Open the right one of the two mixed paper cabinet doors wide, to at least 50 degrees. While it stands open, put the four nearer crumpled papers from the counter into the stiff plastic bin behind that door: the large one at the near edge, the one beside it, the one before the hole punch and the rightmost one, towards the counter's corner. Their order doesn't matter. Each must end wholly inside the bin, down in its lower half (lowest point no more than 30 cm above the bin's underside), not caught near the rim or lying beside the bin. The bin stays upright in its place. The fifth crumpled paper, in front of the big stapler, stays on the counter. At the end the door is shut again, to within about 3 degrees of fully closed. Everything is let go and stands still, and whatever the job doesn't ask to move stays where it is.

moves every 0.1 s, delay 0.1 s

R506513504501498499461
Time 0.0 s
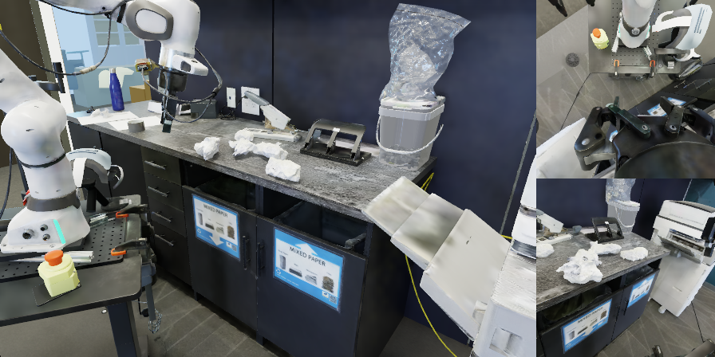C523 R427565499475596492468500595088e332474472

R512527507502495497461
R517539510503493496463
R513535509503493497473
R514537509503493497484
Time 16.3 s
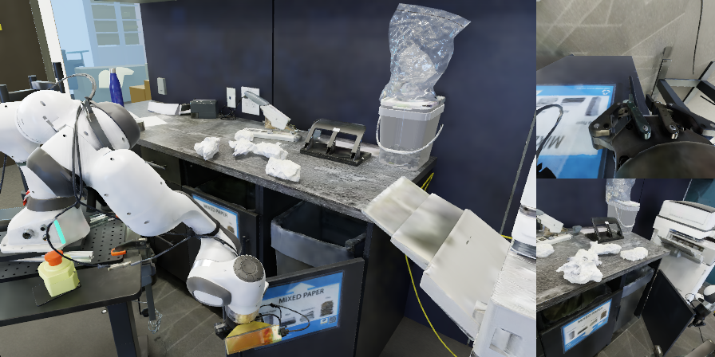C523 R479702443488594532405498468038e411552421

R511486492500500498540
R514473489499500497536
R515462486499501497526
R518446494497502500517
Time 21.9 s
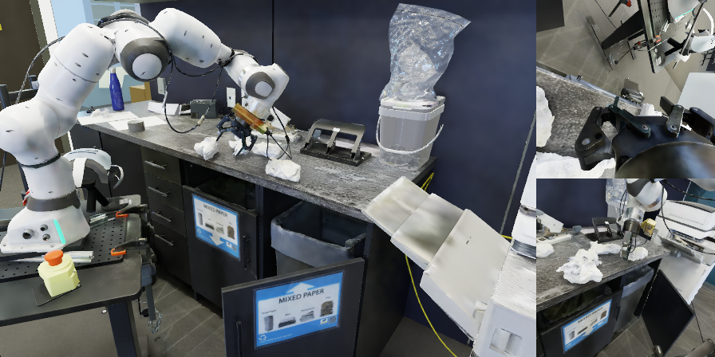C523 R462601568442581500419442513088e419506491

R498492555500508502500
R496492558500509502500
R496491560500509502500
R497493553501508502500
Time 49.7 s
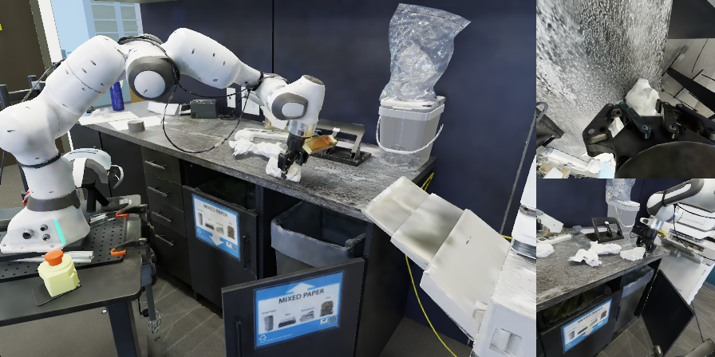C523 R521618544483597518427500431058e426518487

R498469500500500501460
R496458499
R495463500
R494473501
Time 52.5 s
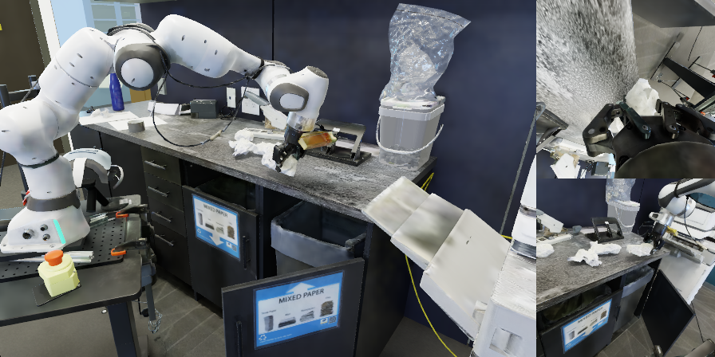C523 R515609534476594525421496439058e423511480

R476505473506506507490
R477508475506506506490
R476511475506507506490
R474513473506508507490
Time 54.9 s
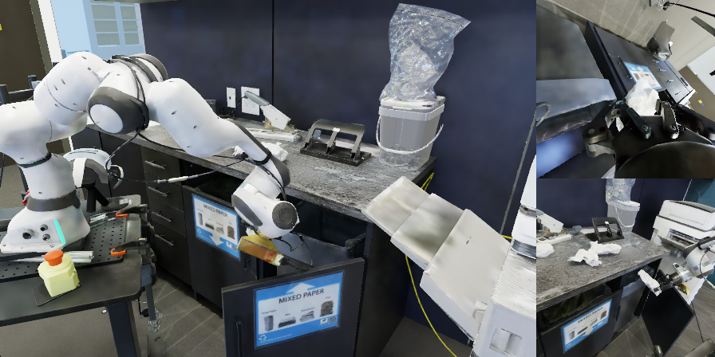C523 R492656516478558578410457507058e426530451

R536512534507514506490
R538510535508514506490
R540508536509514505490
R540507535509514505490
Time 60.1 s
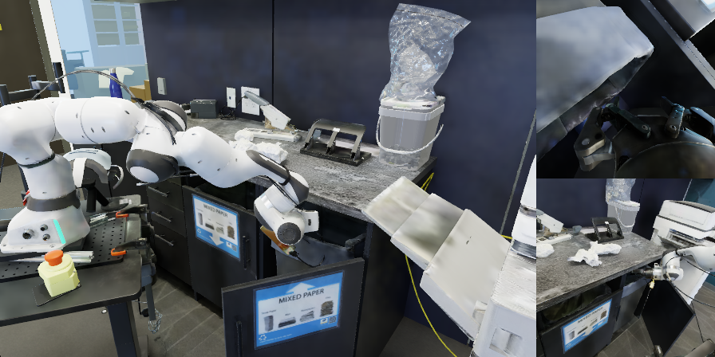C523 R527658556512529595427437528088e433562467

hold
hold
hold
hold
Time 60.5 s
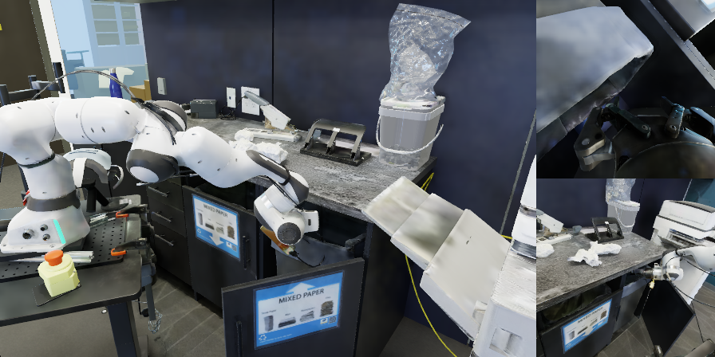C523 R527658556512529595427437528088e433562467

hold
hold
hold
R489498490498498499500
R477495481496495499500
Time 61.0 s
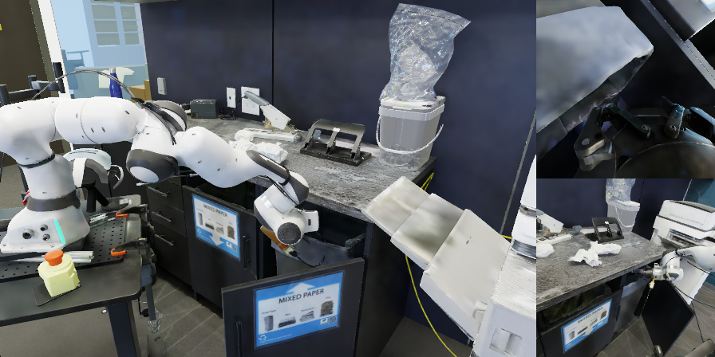C523 R527658556512529595427437528088e433561466

R470493475495494498500
R463489471493491497500
R457487469490489497500
R452485469488487497500
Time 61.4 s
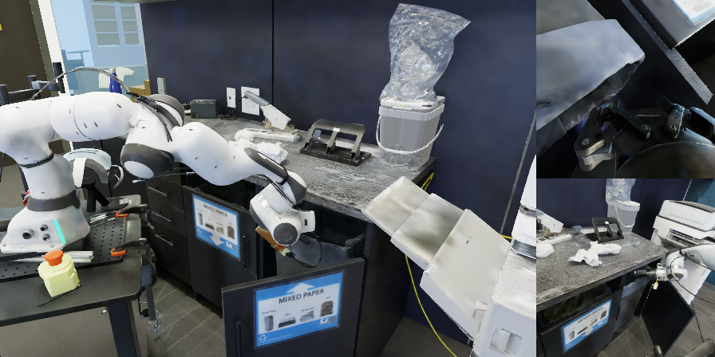C523 R521655550509531595426439527088e432553460

R443474469484484497500
R436465469481481496500
R432453472477479496500
R431445475475479495500
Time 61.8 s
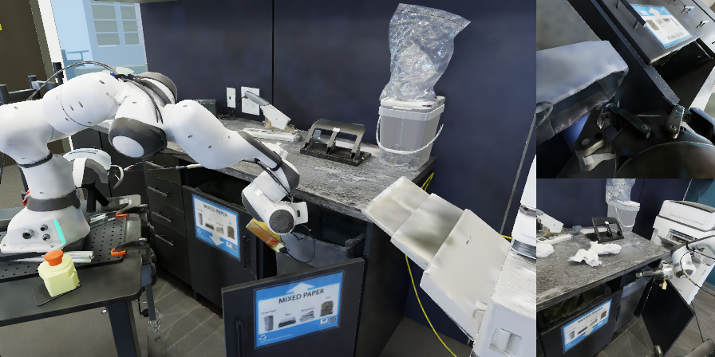C523 R509649543499540592421443524088e430539456

R447458480479484497500
R450456484478485497500
R452455486477485497500
R453451494475483495500
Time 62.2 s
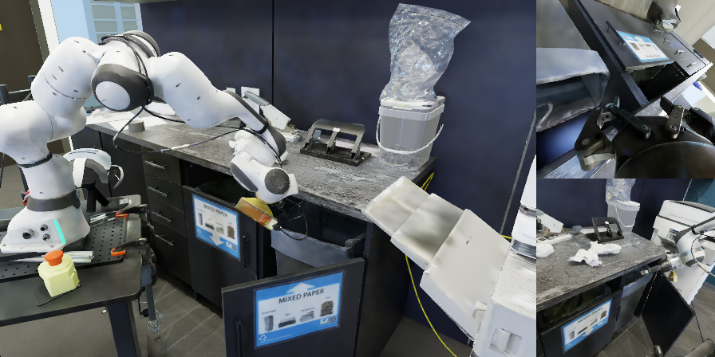C523 R495635540486555582415450519088e422516459

R455445502474482494500
R461443515473481492500
R467443525474481491500
R476452532477483492500
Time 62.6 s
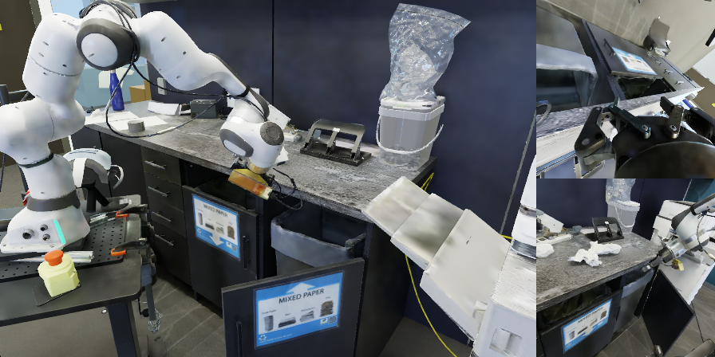C523 R482619544477575562409461513088e411497470

R483461535481485492500
R490470535483487493500
R496482522488491495500
R501486525490492495500
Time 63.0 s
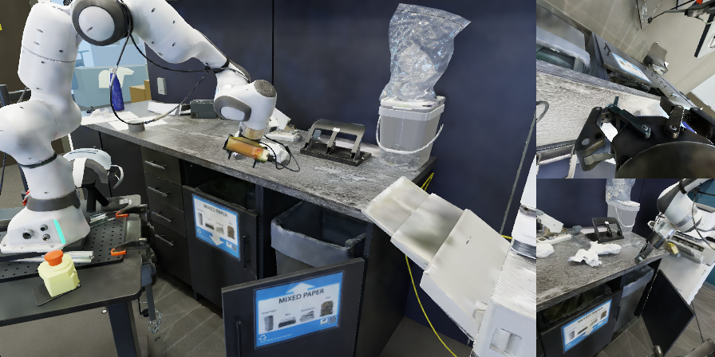C523 R477609555475585547405469506088e403489480

R506486529490491495500
R508485537489490494500
R508486535491492495500
R508486540492492495500
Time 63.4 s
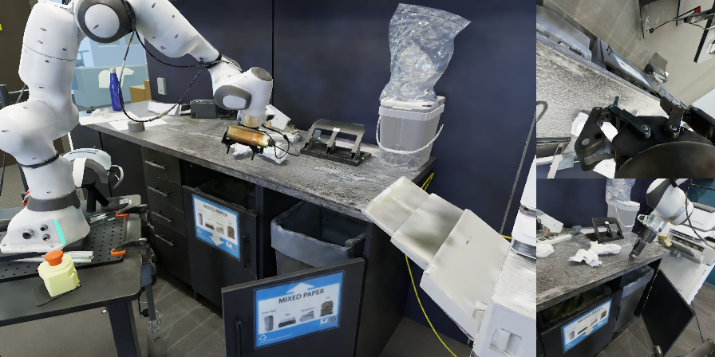C523 R476606563476590537403475500088e402488486

R509489541491492495500
R510490545490491494500
R511492539492492495500
R510492542492492495500
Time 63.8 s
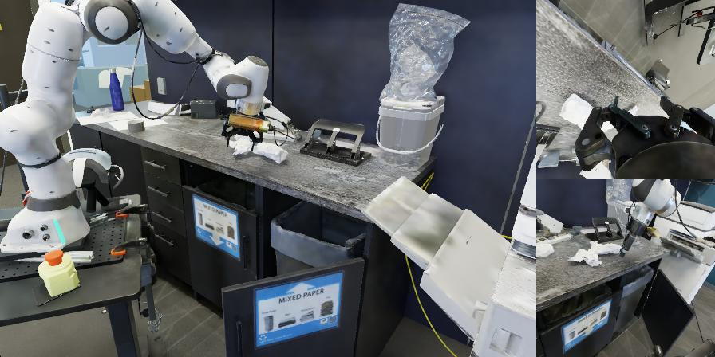C523 R475602574480594527402480494088e402489491

R511492542492492494500
R511492546491492493500
R511493540492494494500
R510493542492494494500
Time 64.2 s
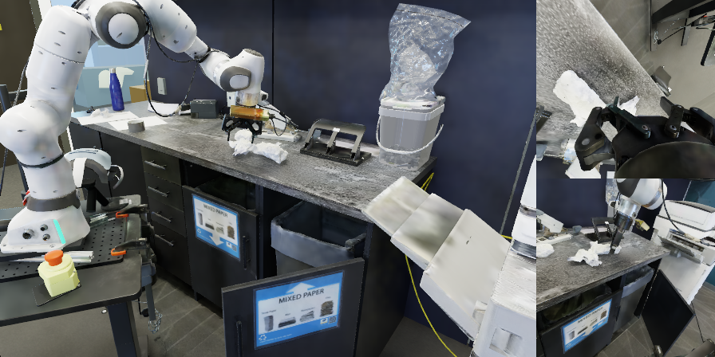C523 R475600586484597519402486487088e403492498

R510493544491493493500
R510493546491492492500
R510495541492494493500
R509496538493495493500
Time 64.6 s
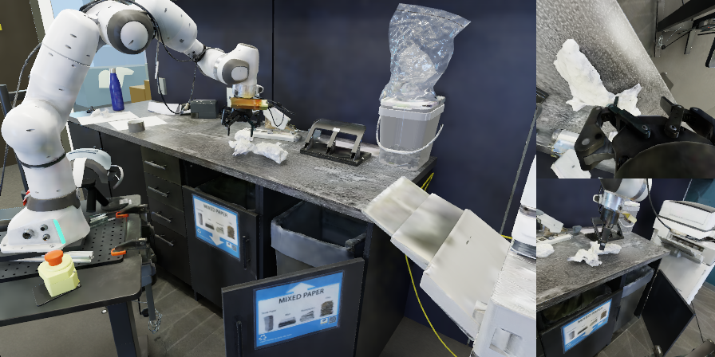C523 R474598597489599511403492479088e404495505

R510497532494496494500
R511497529494497494500
R511497526494497495500
R510498523495498495500
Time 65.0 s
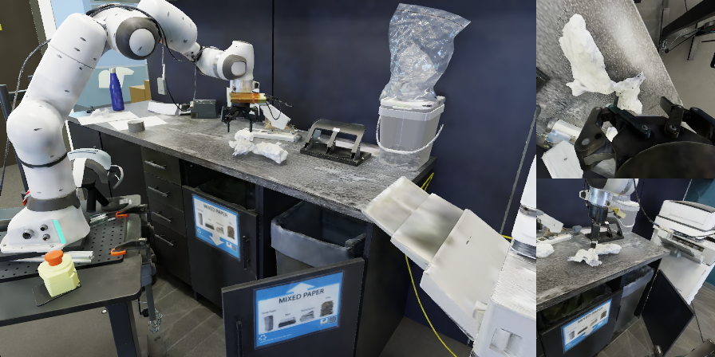C523 R473596606495600505404496474088e404499512

R510499520496499496500
R510499517496499496500
R510499515496499496500
R509499514496499496500
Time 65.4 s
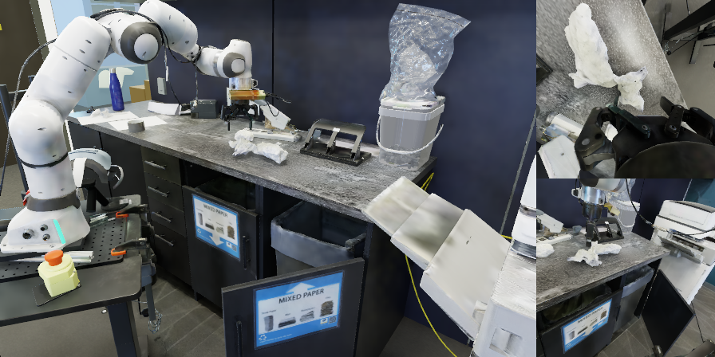C523 R473596611497600502404498471088e405502515

R508499515497500496500
R508499513497500497500
R508500510497501498500
R509500507497501498500
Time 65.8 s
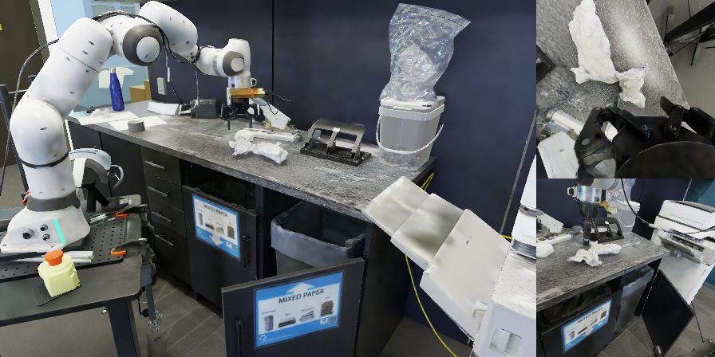C523 R473595613499600501405499470088e405503517

R509500505498501498500
R509501505
R508500505
R507500505
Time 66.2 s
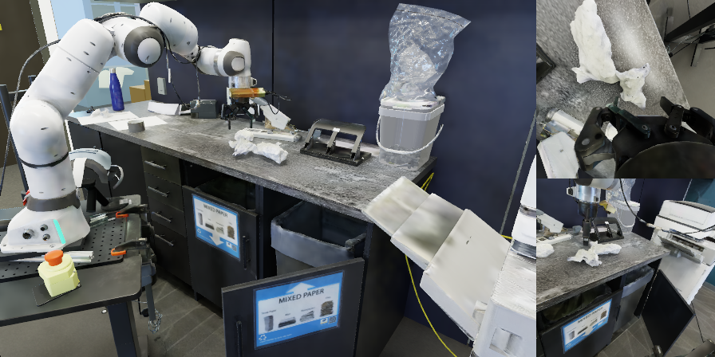C523 R474595613499600500405499470088e405504518

R506499505
R504498503
R503498501
R501498500
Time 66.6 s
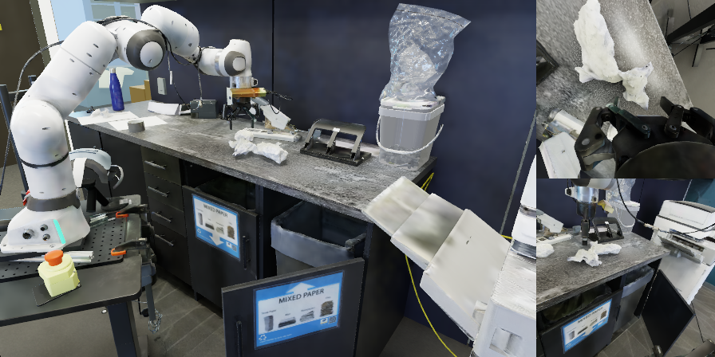C523 R475596615500600499404500471088e405506520

hold
hold
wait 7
R499515498
R499530498
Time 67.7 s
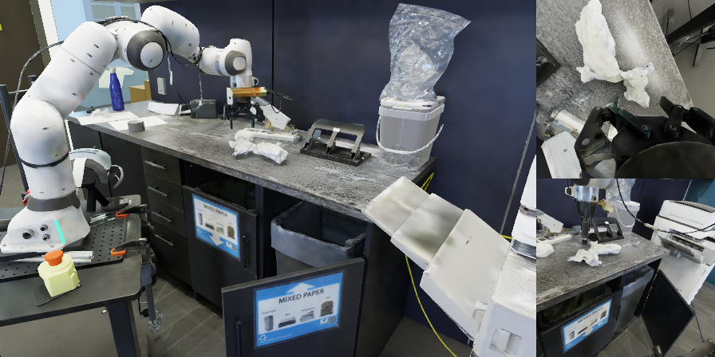C523 R476595615500600499404500471088e406506520

R500529499
R503534501
R504533503
R505531503
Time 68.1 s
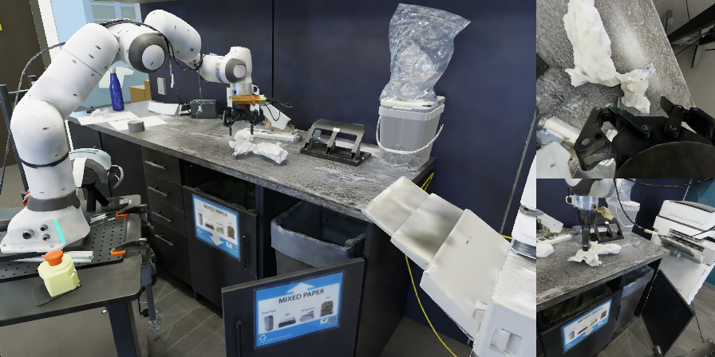C523 R475603614499600498405498470088e407508520

R504523503
R504519504
R504516504
R504515504
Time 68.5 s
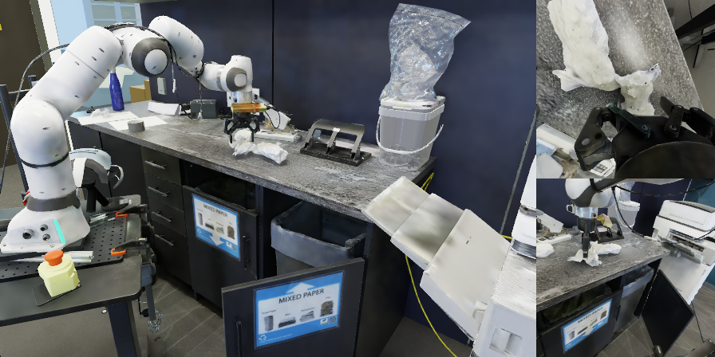C523 R475611613499600498405498470088e408511521

R504514504
R504514503
R504513503
R504513503
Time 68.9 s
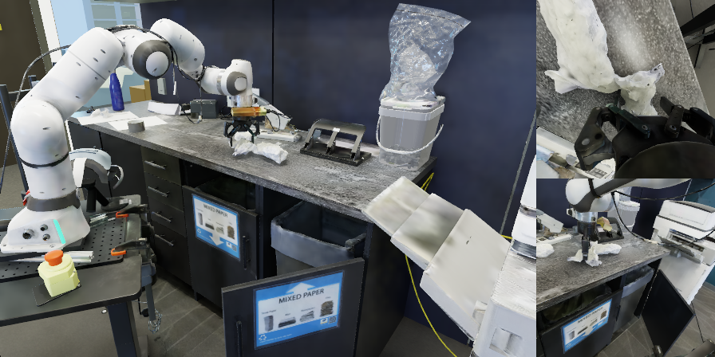C523 R475614613499600498405498470088e409512522

R504512504
R504510504
R504507504
R504504504
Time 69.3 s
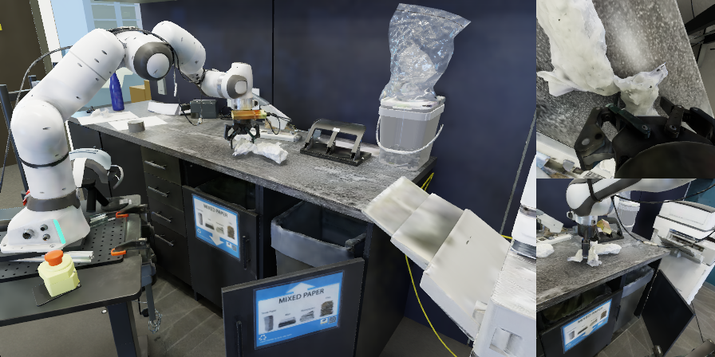C523 R475617613499600498405498470088e409513522

R504502504
R504502504
R503502503
R501502501
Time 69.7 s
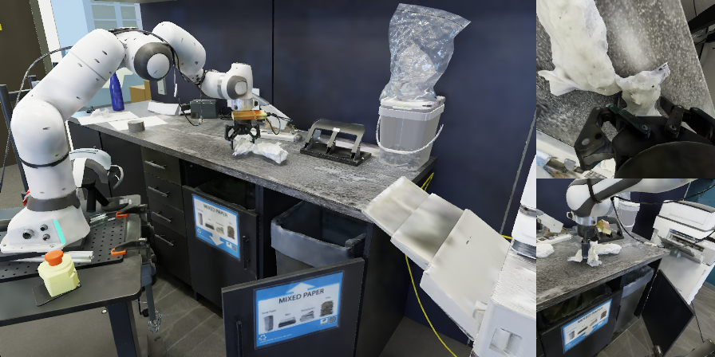C523 R476617614500600499404499471088e409513522

hold
hold
hold
R500499500500501500460
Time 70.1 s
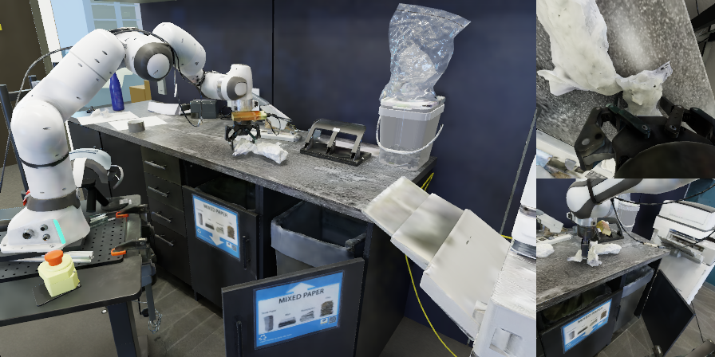C523 R476618614500600499404500471088e409513522

R500499500500501500460
R500498499500500500460
R500498499500500500460
R500498499500500500460
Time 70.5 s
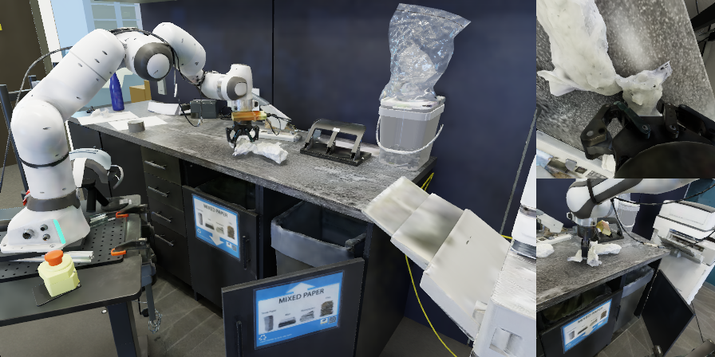C523 R476618614501600499404500471061e409513522

R500498499500500500460
R499489499500500500460
R499480499500500500460
R499468499500500500460
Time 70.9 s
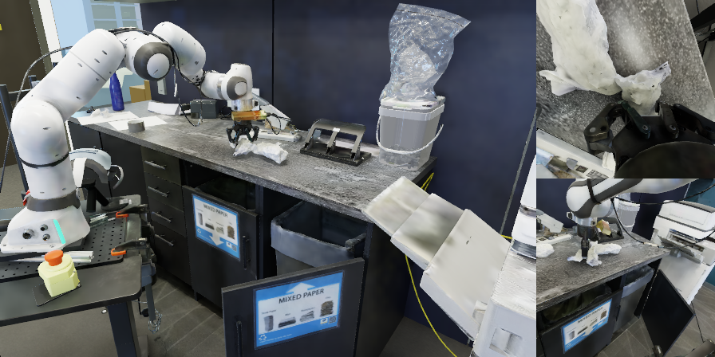C523 R476617615501600500404501471052e409513522

R498459498499500501460
R496466497
R495476498
R493488500500500503490
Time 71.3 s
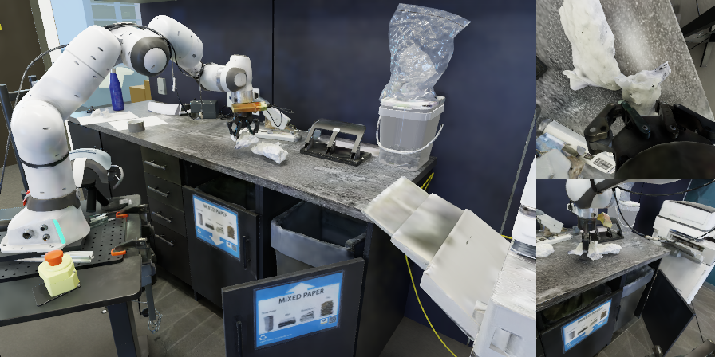C523 R478609614503600499404503471051e408510521

R493495501500500504490
R492498501500500504490
R493498501500500504490
R494497501500500503490
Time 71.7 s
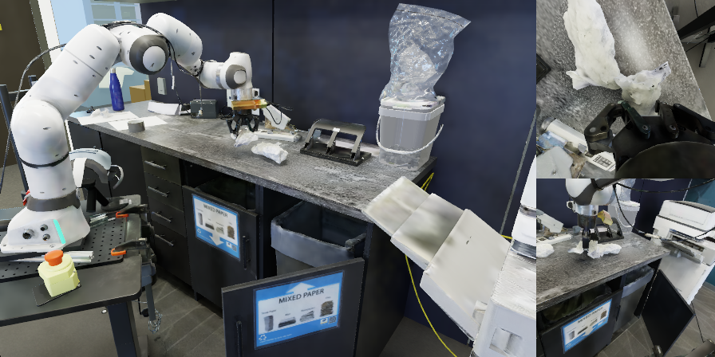C523 R477607614503600499404502472051e407509521

R497497502
R499497501
hold
hold
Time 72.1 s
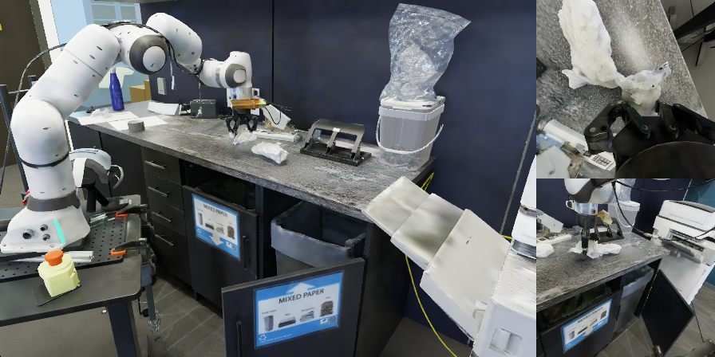C523 R475606614501600499404500472051e407509521

hold
hold
hold
hold
hold
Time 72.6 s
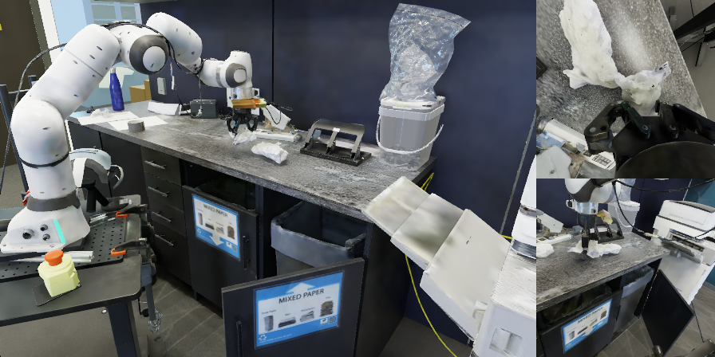C523 R476606614501600499404500472051e407509521

hold
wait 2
R499494488503501502490
R498487475506503504490
R498483468507503504490
